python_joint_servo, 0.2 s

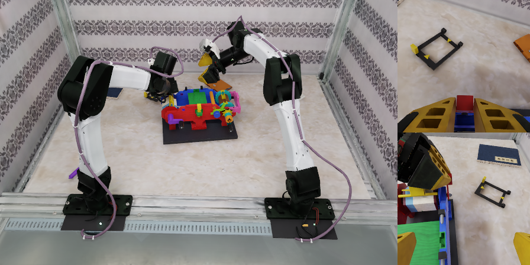R joints 19 136 132 -57 -54 -58, 470 -2 185, 1 85 -52, 100 1 3, 88. L joints -30 98 64 -8 -21 -33, 433 131 133, 78 -2 -63, 14 -97 19, 13. Camera -534 -14 820, 73 2 -69, 2 -100 0
right.servo_j([0.329, 2.377, 2.308, -0.997, -0.943, -1.015])
right.gripper.move(0.088)
left.servo_j([-0.517, 1.709, 1.119, -0.148, -0.361, -0.573])
left.gripper.move(0.013)

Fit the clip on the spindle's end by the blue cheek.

left.servo_j([-0.518, 1.710, 1.117, -0.174, -0.351, -0.573])
left.gripper.move(0.000)
